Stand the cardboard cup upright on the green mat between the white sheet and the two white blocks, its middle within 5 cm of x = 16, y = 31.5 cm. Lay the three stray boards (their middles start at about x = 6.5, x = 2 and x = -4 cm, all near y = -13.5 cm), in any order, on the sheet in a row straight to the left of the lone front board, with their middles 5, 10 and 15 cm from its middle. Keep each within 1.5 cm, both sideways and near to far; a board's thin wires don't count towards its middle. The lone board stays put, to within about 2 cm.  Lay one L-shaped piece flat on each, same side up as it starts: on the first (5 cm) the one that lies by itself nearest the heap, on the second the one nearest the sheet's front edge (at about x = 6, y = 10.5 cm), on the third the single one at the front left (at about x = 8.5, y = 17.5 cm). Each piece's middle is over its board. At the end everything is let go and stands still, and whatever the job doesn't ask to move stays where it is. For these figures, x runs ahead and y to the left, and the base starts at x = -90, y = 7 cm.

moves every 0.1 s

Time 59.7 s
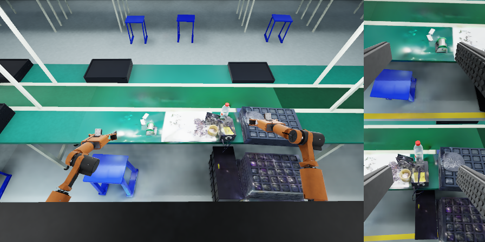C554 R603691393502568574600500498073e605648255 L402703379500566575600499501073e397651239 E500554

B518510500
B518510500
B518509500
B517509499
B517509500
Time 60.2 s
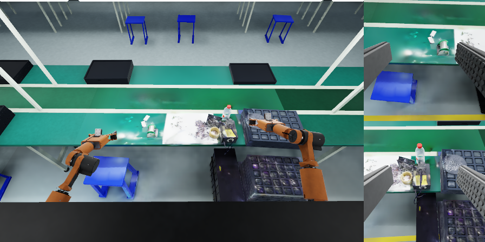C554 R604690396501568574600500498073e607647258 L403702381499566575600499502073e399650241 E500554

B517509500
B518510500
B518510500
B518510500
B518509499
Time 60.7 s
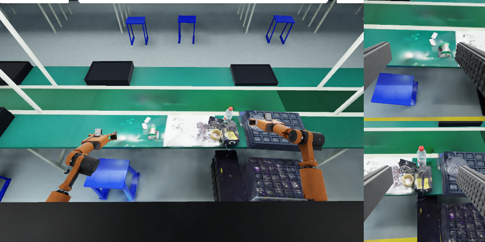C554 R602690392502568574600500498073e604647255 L401702380500566575600499501073e395650239 E500554

B518509500
B518509500
B518510500
B518510500
B517510500
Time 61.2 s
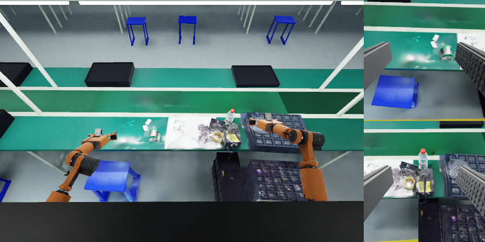C554 R597689391502568574600500497073e598645253 L395700379500566575600499500073e389648239 E500554

B517509500
B517509500
B518509500
B518509500
B518510500
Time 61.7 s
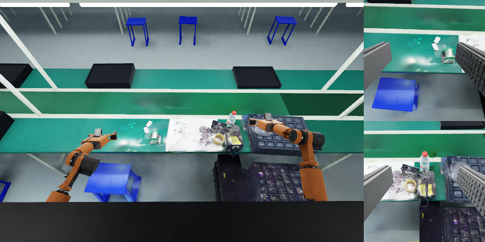C553 R600689393501568574600500498073e602646256 L398701379499566575600499501073e394648239 E500554

B518510500
B518510500
B518509500
B518509500
B518509500
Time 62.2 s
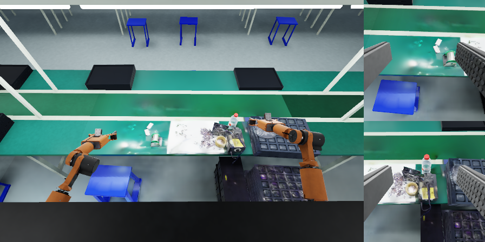C554 R602687389501568574600500499073e605643251 L401698374499566575600499502073e397646234 E500554

B517510499
B517510499
B517510500
B518509500
B518509500
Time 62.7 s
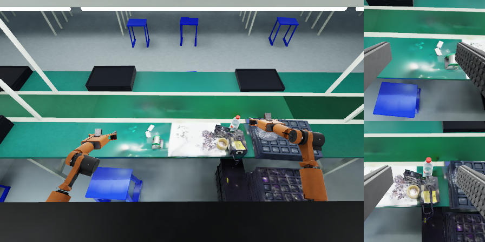C554 R599692390501568574600500499073e602649252 L398703374499566575600499502073e394651234 E500554

B518509500
B518509500
B518510500
B518510500
B518510500
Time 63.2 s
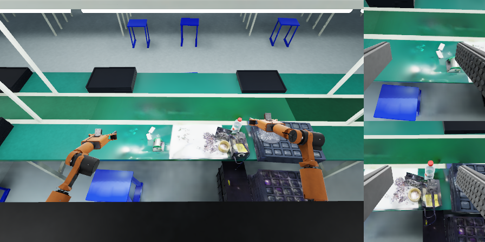C554 R602691394501568574600500499073e605648256 L401703379499566575600499502073e397650238 E500554

B518509500
B517509500
B517509500
B517509500
B518510500
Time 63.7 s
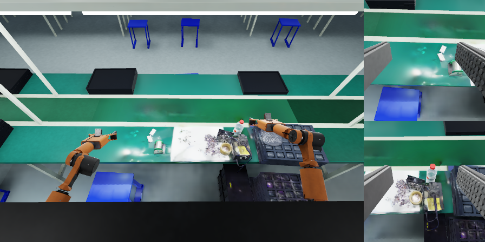C554 R604688396501568574600500499073e607645259 L402700381499566575600499502073e399648241 E500554

B518510500
B518510500
B518510500
B518509500
B518509500
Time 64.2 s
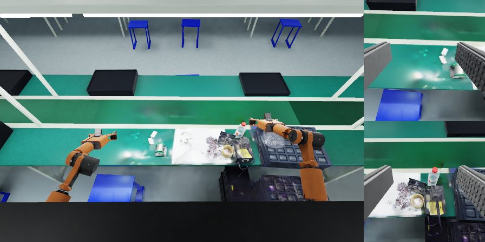C554 R600691389502568574600500498073e602648251 L399702376500566575600499501073e393650236 E500554

B518509500
B518509500
B517510500
B517510500
B517510500
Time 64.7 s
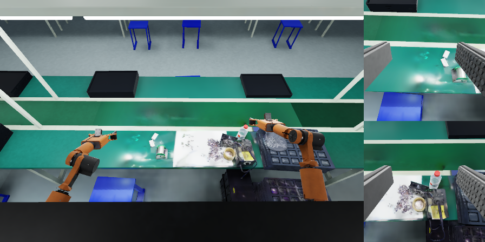C554 R601691393501568574600500499073e604648255 L400703378499566575600499502073e396651237 E500554

B518509500
B518509500
B518509500
B518509500
B518510500
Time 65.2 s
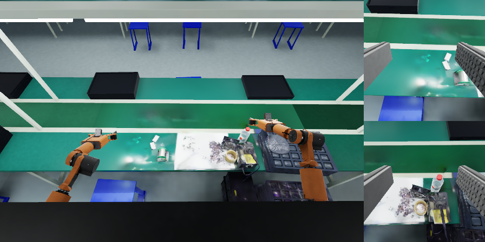C554 R601691392501568574600500499073e604648254 L400703377499566575600499502073e396651237 E500554

B518510499
B518510499
B518510500
B517509500
B517509500
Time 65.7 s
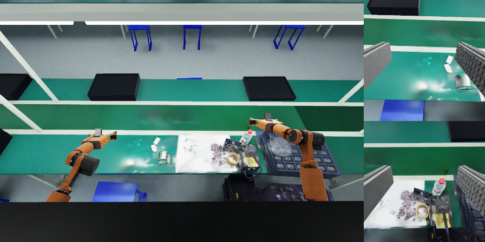C554 R601690393501568574600500498073e603647255 L399702379499566575600499501073e395650238 E500554

B517509500
B518509500
B518510500
B518510500
B518510500
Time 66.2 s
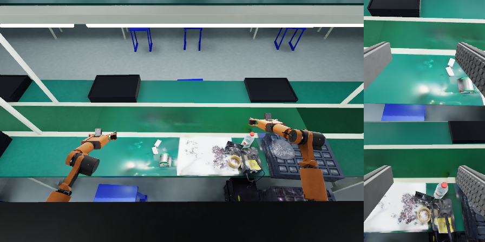C553 R603687393502568574600500498073e604644256 L401698381500566575600499501073e396646240 E500554

B518509500
B518509500
B518509500
B517509500
B517510500
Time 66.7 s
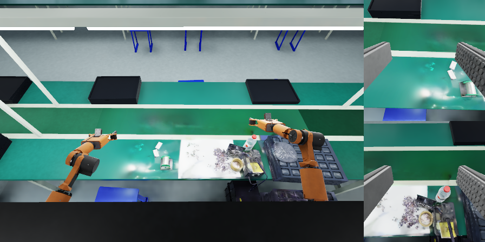C554 R598687390502568574600500498073e600644252 L397699377500566575600499501073e391647237 E500554

B517510500
B518510500
B518510499
B518509500
B518509500
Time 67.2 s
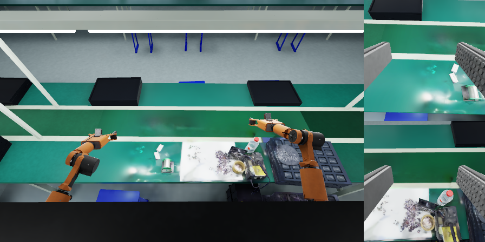C554 R601690393501568574600500498073e603647256 L399702379499566575600499502073e395650239 E500554

B518509500
B518509500
B518510500
B518510500
B517510500
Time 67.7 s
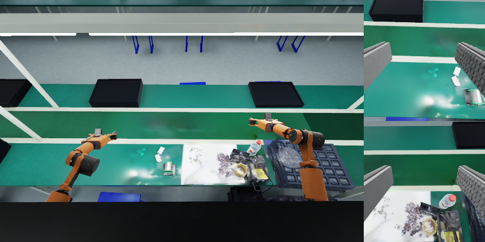C554 R602690390502568574600500498073e604647252 L401701377500566575600499501073e395649237 E500554

B517509500
B517509500
B518509500
B518509500
B518510500
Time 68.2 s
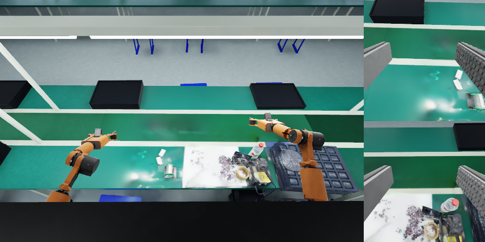C554 R602686389501568574600500498073e604643252 L400697376499566575600499501073e396645235 E500554

B518510500
B518510500
B518510500
B518509500
B518509500
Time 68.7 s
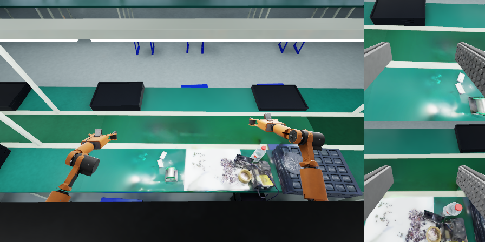C554 R599685389502568574600500497073e600642252 L397697378500566575600499500073e391645237 E500554

B518509500
B517509500
B517510500
B517510500
B518510500
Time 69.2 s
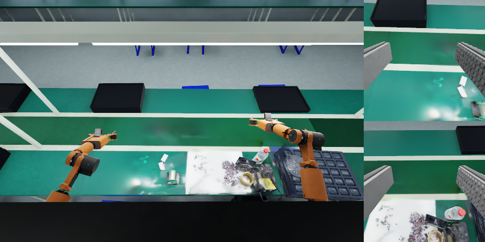C554 R604692390501568574600500498073e606649252 L403704376499566575600499501073e398652236 E500554

B518509500
B518509500
B518509500
B518509500
B518510500
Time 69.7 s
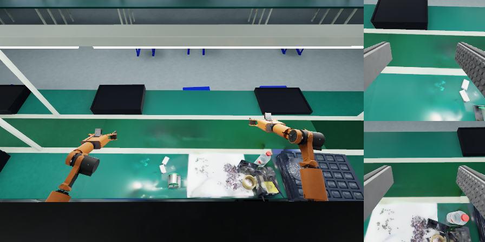C554 R604690393501568574600500498073e606647255 L402702379499566575600499501073e398650239 E500554

B518510499
B518510499
B517510500
B517509500
B517509500
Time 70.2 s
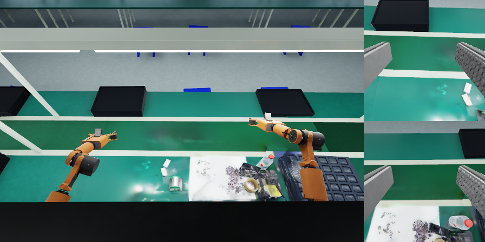C554 R601684392502568574600500498073e603641254 L399696378499566575600499501073e394644238 E500554

B518509500
B518509500
B518510500
B518510500
B518510500
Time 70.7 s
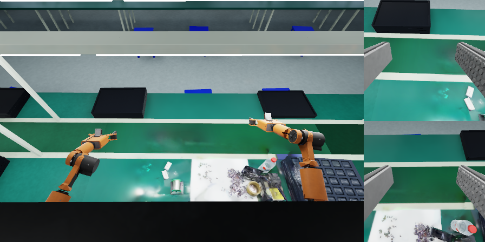C554 R603691393502568574600500498073e605648255 L402702379500566575600499501073e397650239 E500554

B518509500
B518509500
B517509500
B517509500
B517510500
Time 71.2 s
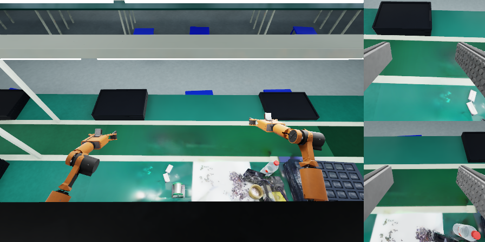C554 R603689390501568574600500498073e605646252 L402700376499566575600499501073e397648236 E500554

B518510500
B518510500
B518510500
B518509500
B518509500
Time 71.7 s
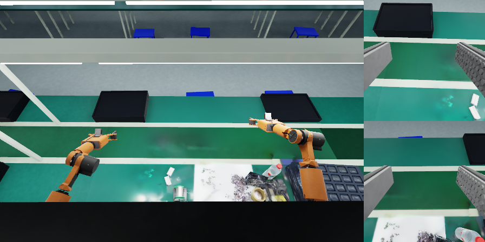C554 R600692389503568574600500496073e600649251 L398703379501566575600499500073e391651238 E500554

B513507500
B509505500
B505503500
hold
hold
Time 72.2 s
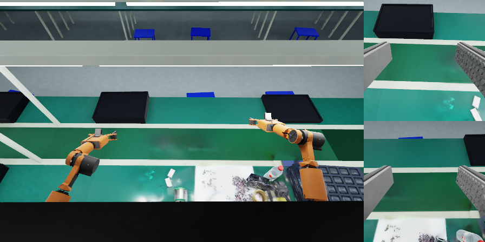C554 R601689392502568574600500498073e603647254 L400701379500566575600499501073e394649239 E500554

R500507500e500507500 L500507500e500507500
R500514500e500514500 L500514500e500514500
R500517500e500518500 L500518500e500518500
R500517500e500518500 L500518500e500518500
R499518500e500517500 L500517500e500517500
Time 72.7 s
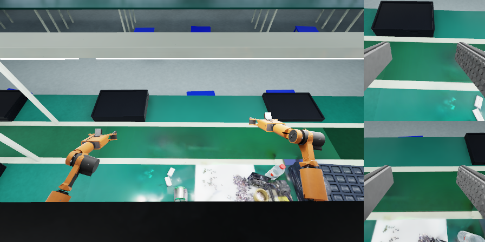C554 R602688390501567574600500499073e604645253 L400700376499566575600499502073e396648236 E500554

R500518500e500517500 L500517500e500517500
R500517500e500518500 L500517500e500518500
R500517500e500518500 L500518500e500518500
R500518500e500517500 L500518500e500517500
R500518500e500517500 L500518500e500517500
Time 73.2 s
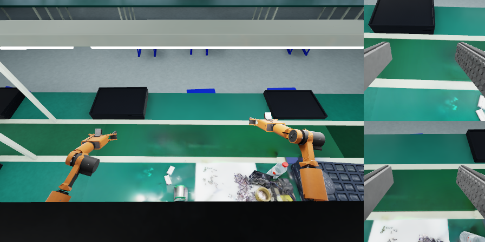C554 R606692389501567574600500498073e608649251 L404704375499566575600499501073e400652235 E500554

R500517500e500518500 L500518500e500518500
R500518500e500518500 L500517500e500518500
R500518500e500518500 L500517500e500518500
R500517500e500518500 L500518500e500518500
R500518500e500517500 L500518499e500517500
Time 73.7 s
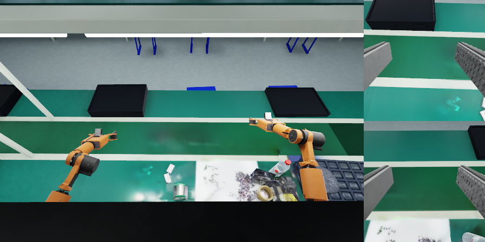C554 R600689395501567574600500498073e602647257 L398701380499566575600499501073e394649240 E500554

R500518500e500517500 L500518499e500517500
R500517500e500518500 L500518500e500518500
R500517500e500518500 L500518500e500518500
R499518500e500517500 L500517500e500517500
R500518500e500517500 L500517500e500517500
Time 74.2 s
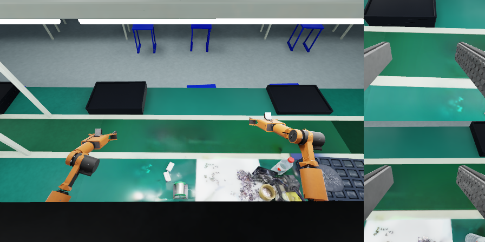C554 R603691393501567574600500499073e605648255 L401703378499566575600499502073e397651238 E500554

R500518500e500518500 L500518500e500518500
R500518500e500518500 L500518500e500518500
R500518500e500518500 L500518500e500518500
R500517500e500518500 L500517500e500518500
R500517500e500517500 L500518500e500517500
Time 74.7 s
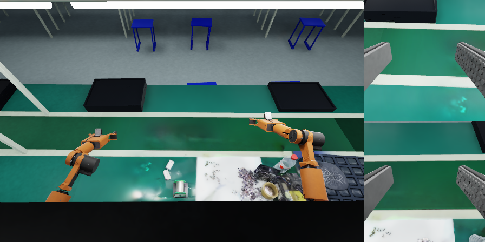C554 R602693392501567574600500498073e604650254 L401705378499566575600499501073e396653237 E500554

R500518500e500517500 L500518500e500517500
R500518500e500518500 L500517500e500518500
R500518500e500518500 L500518500e500518500
R500518500e500518500 L500518500e500517500
R500517500e500517500 L500517500e500517500
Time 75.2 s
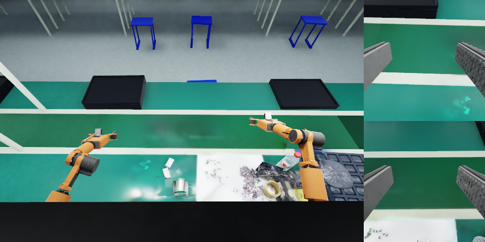C554 R603690388502567574600500498073e605648250 L402702375500566575600499501073e396650235 E500554

R500517500e500518500 L500517500e500518500
R500518500e500518500 L500518500e500518500
R500518500e500518500 L499518500e500518500
R500517500e500517500 L499518500e500517500
R500517500e500517500 L500518500e500517500
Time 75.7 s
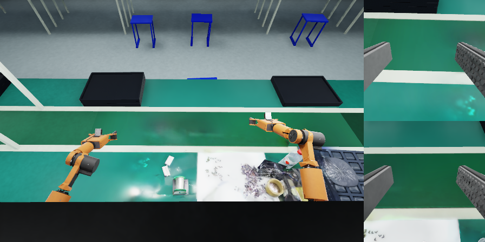C554 R602689391502567574600500498073e603647253 L400702378500566575600500501073e395650238 E500554

R500518500e500518500 L500517500e500518500
R500518500e500518500 L500517500e500518500
R500517500e500517500 L500518500e500517500
R500517500e500517500 L500518500e500517500
R500518501e500518501 L500517500e500518500
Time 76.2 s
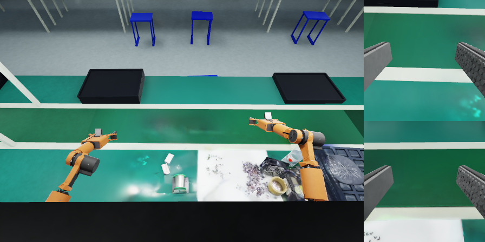C554 R605691395501567574600500499073e609649257 L404703379499566575600500502073e400651238 E500554

R499518500e500518500 L500517500e500518500
R499518500e500518500 L500518499e500518500
R500518500e500517500 L500518500e500517500
R500518500e500517500 L500518500e500517500
R500517500e500518500 L500518500e500518500
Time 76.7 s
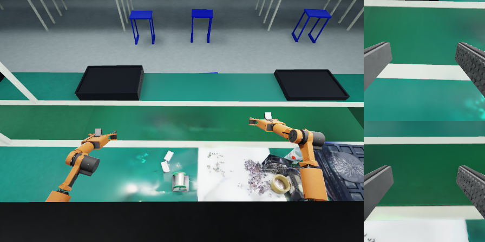C554 R605691390501567574600500499073e609649252 L404704375499566575600500502073e400651235 E500554

R500518500e499518500 L500518500e500518500
R500518500e500518500 L499518500e500518500
R500517500e500517500 L499517500e500517500
R500517500e500517500 L500517500e500517500
R500518500e500518500 L500517500e500518500
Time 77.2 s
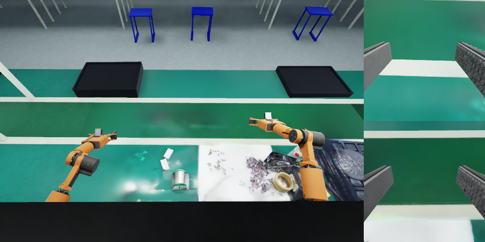C554 R605690391502567574600500498073e606646253 L404702378500566575600500501073e398649238 E500554

R500512500e500512500 L500512500e500512500
R500505500e500506500 L500506499e500506500
R500503500e500503500 L500503500e500503500
R500503500e500504500 L500503500e499504500
R500502500e500505500 L500503500e499505500
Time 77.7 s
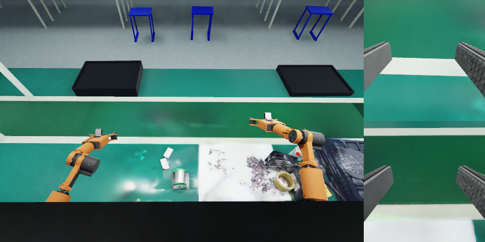C554 R600689388502567574600500497073e601646250 L399701376500566575600499501073e393648235 E500554

R500503500e500506500 L500503500e500506500
R500504500e500504500 L500503500e500504500
R500503500e501503500 L500502500e500503500
R500503500e501504500 L500503500e500504500
R500503500e500505500 L500503500e500505500
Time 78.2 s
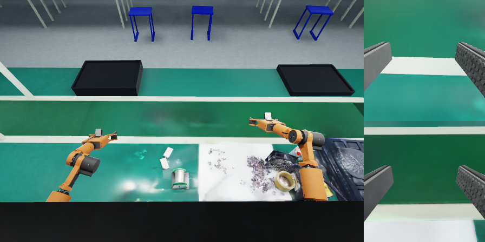C554 R600689388502567574600500497073e601646250 L399701376500566575600499500073e393649235 E500554

R500502500e500506500 L500503500e500506500
R500503500e500505500 L500503500e500505500
R500503500e500504500 L500502500e499504500
R500503500e500505500 L500503500e499505500
R500502500e500506500 L500503500e500506500
